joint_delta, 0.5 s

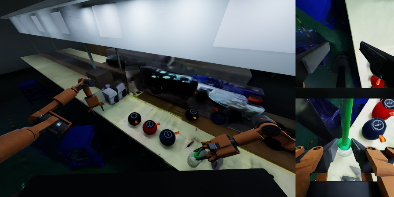R joints 135 -26 -124 -121 102 84 -37, 255 -276 191, 4 56 -83, 100 -7 0, 31. L joints -147 -74 132 -49 -43 92 -57, 646 452 147, 1 0 -100, 63 -77 1, 70. Torso joints 90. Base. Camera 53 -2 789, 77 0 -64, -2 -100 -3

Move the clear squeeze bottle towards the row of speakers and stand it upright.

R360459503569401437390469 L500500500500500500500502 B500500500
